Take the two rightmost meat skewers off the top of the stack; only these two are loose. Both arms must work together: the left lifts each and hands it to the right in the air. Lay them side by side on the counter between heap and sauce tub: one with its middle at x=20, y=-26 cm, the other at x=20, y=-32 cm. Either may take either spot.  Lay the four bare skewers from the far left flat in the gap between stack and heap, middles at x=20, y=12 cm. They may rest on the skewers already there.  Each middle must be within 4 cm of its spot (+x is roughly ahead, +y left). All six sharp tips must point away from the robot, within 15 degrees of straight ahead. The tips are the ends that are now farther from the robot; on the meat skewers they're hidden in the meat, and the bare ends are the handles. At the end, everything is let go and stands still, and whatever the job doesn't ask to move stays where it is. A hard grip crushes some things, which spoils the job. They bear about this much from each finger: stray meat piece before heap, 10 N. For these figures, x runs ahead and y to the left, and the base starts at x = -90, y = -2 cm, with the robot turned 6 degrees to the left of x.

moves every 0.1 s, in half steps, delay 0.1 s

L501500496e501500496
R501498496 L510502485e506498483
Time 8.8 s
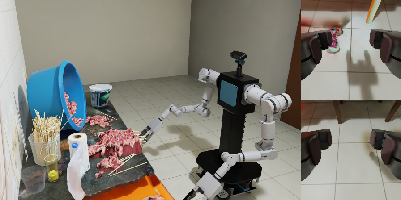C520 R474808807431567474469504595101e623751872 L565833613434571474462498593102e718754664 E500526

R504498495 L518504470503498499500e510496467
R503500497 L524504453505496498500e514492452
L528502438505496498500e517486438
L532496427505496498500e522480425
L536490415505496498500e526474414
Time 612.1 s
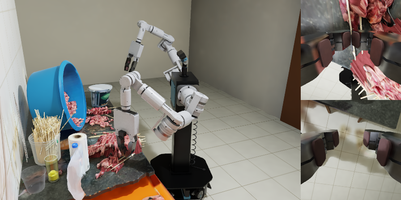C520 R448650861466594493446487583073e546583908 L465707582499600500423499564016e531644569 E500530

hold
hold
hold
hold
hold
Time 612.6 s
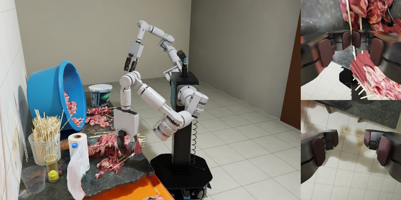C520 R448650861466594493446487583070e546583908 L465707582499600500423499564016e531644569 E500530

hold
R500500500500500500505
hold
hold
hold
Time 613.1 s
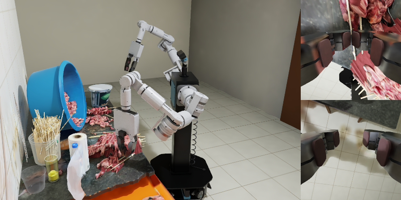C520 R448650861466594493446487583070e546583908 L465707582499600500423499564016e531644569 E500530

hold
hold
hold
R500500500500500500505
hold
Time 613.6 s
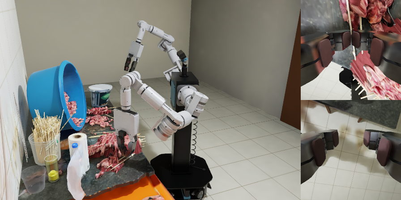C520 R448650861466594493446487583073e546583908 L465707582499600500423499564016e531644569 E500530

hold
hold
R500500500500500500505
hold
hold
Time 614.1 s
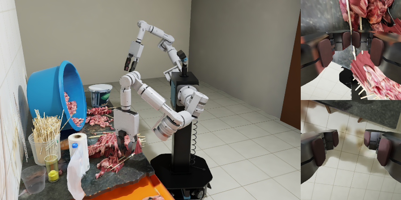C520 R448650861466594493446487583069e546583908 L465707582499600500423499564016e531644569 E500530

hold
R500500500500500500506
hold
hold
hold
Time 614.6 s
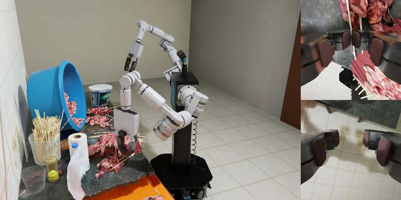C520 R448650861466594493446487583070e546583908 L465707582499600500423499564016e531644569 E500530

hold
hold
hold
hold
hold
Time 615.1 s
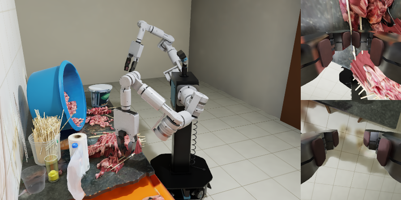C520 R448650861466594493446487583073e546583908 L465707582499600500423499564016e531644569 E500530

hold
hold
R500500500500500500505
hold
hold
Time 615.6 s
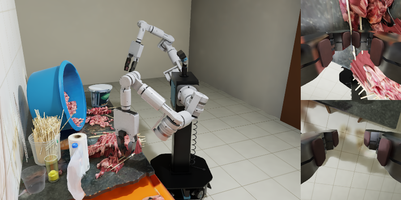C520 R448650861466594493446487583069e546583908 L465707582499600500423499564016e531644569 E500530

hold
R500500500500500500506
hold
hold
hold
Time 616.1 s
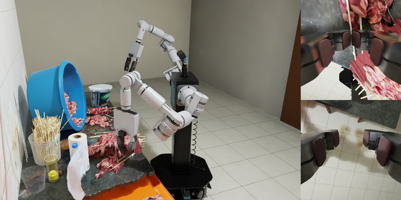C520 R448650861466594493446487583069e546583908 L465707582499600500423499564016e531644569 E500530

hold
hold
hold
R500500500500500500505
hold
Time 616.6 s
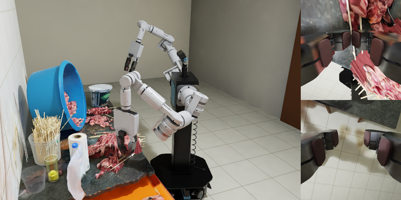C520 R448650861466594493446487583073e546583908 L465707582499600500423499564016e531644569 E500530

hold
hold
R500500500500500500505
hold
hold
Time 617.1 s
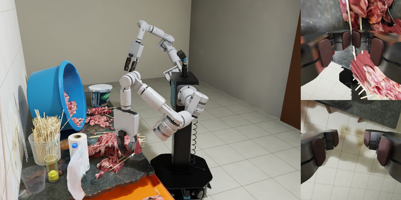C520 R448650861466594493446487583068e546583908 L465707582499600500423499564016e531644569 E500530

hold
R500500500500500500505
hold
hold
R500500500500500500505
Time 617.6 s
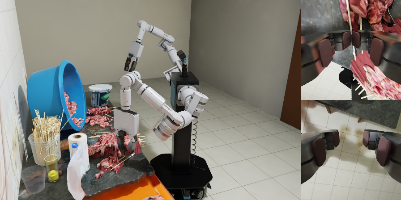C520 R448650861466594493446487583073e546583908 L465707582499600500423499564016e531644569 E500530

hold
hold
hold
R500502500500500500506
hold
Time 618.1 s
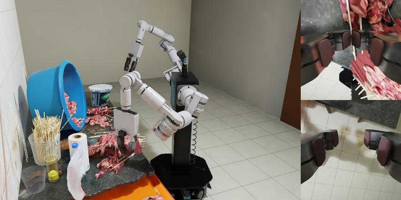C520 R448650861466594493446487583072e546583908 L465707582499600500423499564016e531644569 E500530

hold
hold
hold
hold
hold
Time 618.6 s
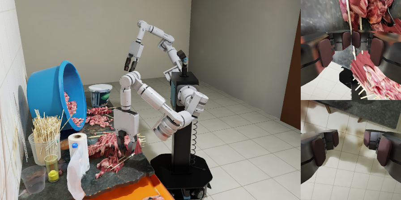C520 R448650861466594493446487583068e546583908 L465707582499600500423499564016e531644569 E500530

hold
hold
hold
hold
R500498500500500500505
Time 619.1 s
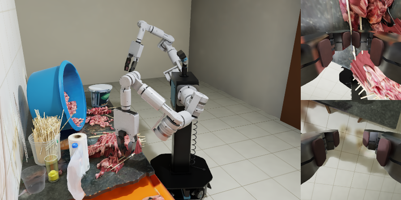C520 R448650861466594493446487583072e546583908 L465707582499600500423499564016e531644569 E500530

hold
hold
hold
R500500500500500500506
hold
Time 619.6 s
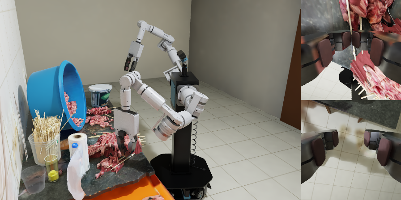C520 R448650861466594493446487583073e546583908 L465707582499600500423499564016e531644569 E500530

hold
hold
hold
hold
L497494490500498502506
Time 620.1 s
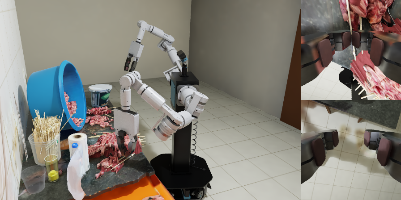C520 R448650861466594493446487583068e546583908 L465707582499600500423499564016e531644569 E500530

L491490479500498506506
L487490477500496506500
L487490477500496506500
L487492477500496506500
L487494475502496506500
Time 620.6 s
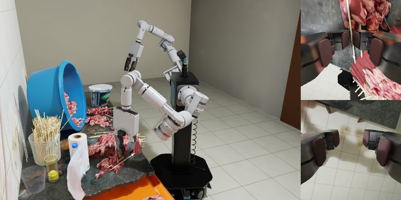C520 R448650861466594493446487583071e546583908 L463704577494600500422495562020e533644568 E500530

L487494475502496506506
L487496475500496506500
L485496475500496506500
R500500500500500500505 L487496475500496506500
L489496479500496506500
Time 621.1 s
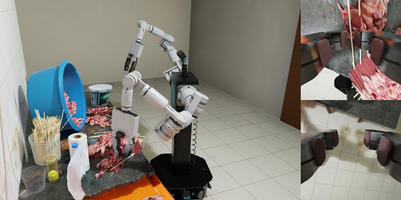C520 R448650861466594493446487583073e546583908 L459703571488599500420491559025e535645567 E500530

L489498479500496506500
L487500477500496506500
R500500500500500500506 L487502477500496506500
L489502477500496506500
L491500479500496506500
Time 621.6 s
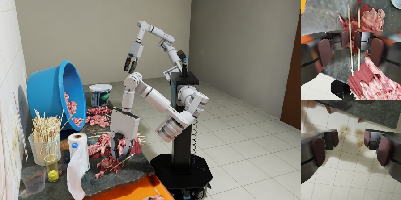C520 R448650861466594493446487583068e546583908 L456702565482598499419486556023e538646566 E500530

L491500483
L493500486500498504500
L493500486
L495502486500496502500
R500500500500500500505 L494500492
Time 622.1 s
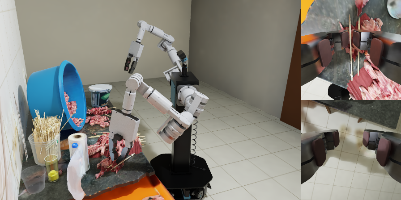C520 R448650861466594493446487583073e546583908 L453702561479598498418483555025e539647565 E500530

L496500492500498502500
L496500492
L496502492500498504500
R500500500500500500505 L494500492
L496500492
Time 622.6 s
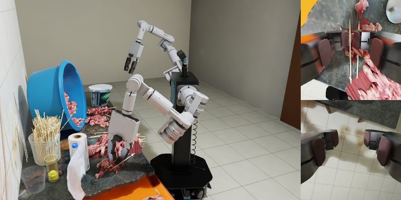C520 R448650861466594493446487583072e546583908 L452702559477597498417481553026e540647564 E500530

L496500494
L496500494500498502500
R500500500500500500505 L496500494
L498500496
L498500496
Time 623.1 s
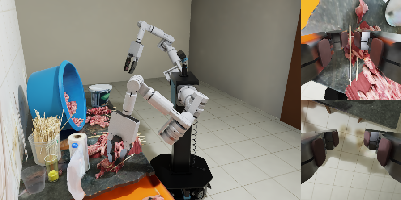C520 R448650861466594493446487583067e546583908 L451702557476597497417481553024e541648564 E500530

R500500500500500500505 L498500496500500502500
L498500496
L498502496
L496500496
R500500500500500500505 L498500496500498502500
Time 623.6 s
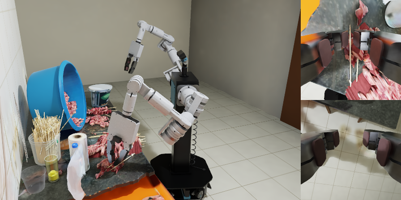C520 R448650861466594493446487583073e546583908 L451702556475597497417480552023e541648564 E500530

L498500496
L498502496
L496500496
R500500500500500500505
hold
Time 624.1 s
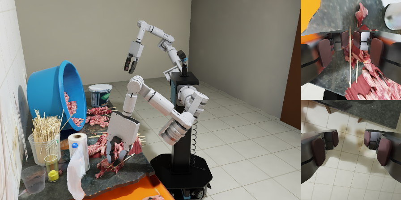C520 R448650861466594493446487583072e546583908 L450702555474596497417479552026e542648564 E500530

hold
hold
hold
hold
hold
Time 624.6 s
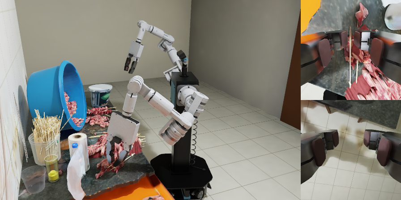C520 R448650861466594493446487583068e546583908 L450702555474596497417479552025e542648564 E500530

hold
hold
hold
hold
R500500500500500500505
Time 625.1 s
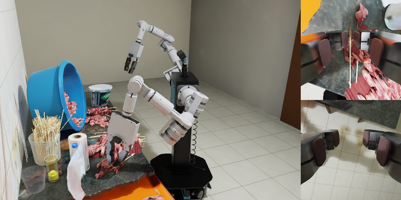C520 R448650861466594493446487583073e546583908 L450702555474596497417479552023e542648564 E500530

hold
hold
hold
R500500500500500500505
hold
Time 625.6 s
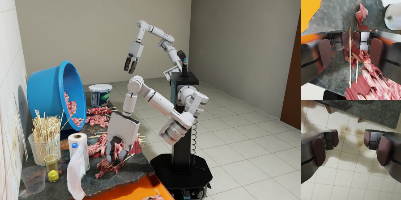C520 R448650861466594493446487583072e546583908 L450702555474596497417479552025e542648564 E500530

hold
hold
R500500500500500500505
hold
hold
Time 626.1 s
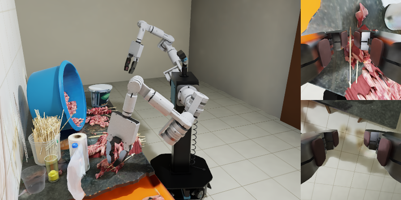C520 R448650861466594493446487583068e546583908 L450702555474596497417479552026e542648564 E500530

hold
hold
hold
hold
R500500500500500500505
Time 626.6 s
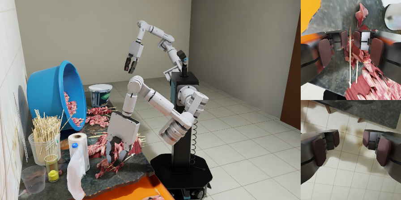C520 R448650861466594493446487583072e546583908 L450702555474596497417479552023e542648564 E500530

hold
hold
hold
R500500500500500500506
hold
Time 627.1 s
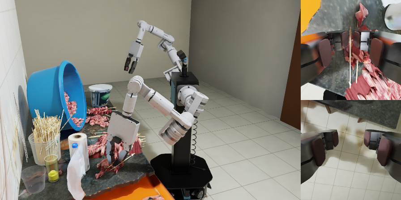C520 R448650861466594493446487583072e546583908 L450702555474596497417479552024e542648564 E500530

hold
hold
hold
hold
hold
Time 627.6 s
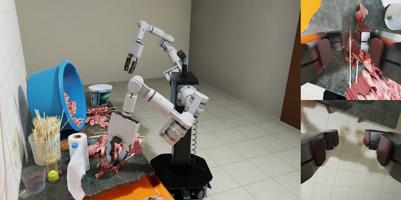C520 R448650861466594493446487583068e546583908 L450702555474596497417479552026e542648564 E500530

R500500500500500500505
hold
hold
hold
R500500500500500500505
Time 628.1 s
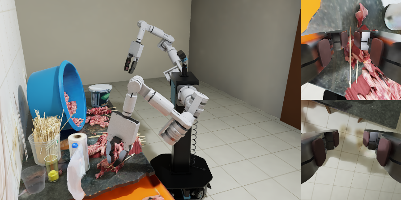C520 R448650861466594493446487583073e546583908 L450702555474596497417479552024e542648564 E500530

hold
hold
hold
hold
hold
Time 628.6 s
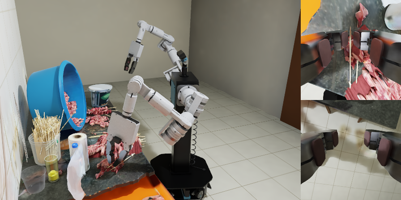C520 R448650861466594493446487583070e546583908 L450702555474596497417479552023e542648564 E500530

hold
R500500500500500500505
hold
hold
hold
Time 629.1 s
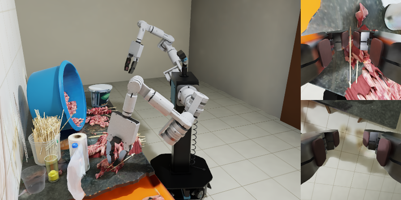C520 R448650861466594493446487583069e546583908 L450702555474596497417479552026e542648564 E500530

hold
hold
hold
hold
hold
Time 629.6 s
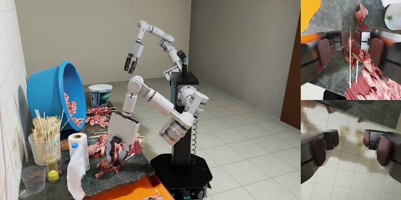C520 R448650861466594493446487583073e546583908 L450702555474596497417479552025e542648564 E500530

hold
hold
R500500500500500500505
hold
hold
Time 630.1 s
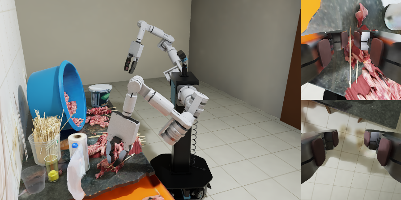C520 R448650861466594493446487583069e546583908 L450702555474596497417479552023e542648564 E500530

hold
R500500500500500500506
hold
hold
hold
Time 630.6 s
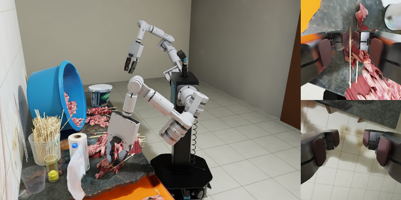C520 R448650861466594493446487583070e546583908 L450702555474596497417479552025e542648564 E500530

hold
hold
hold
R500500498500500500505
hold
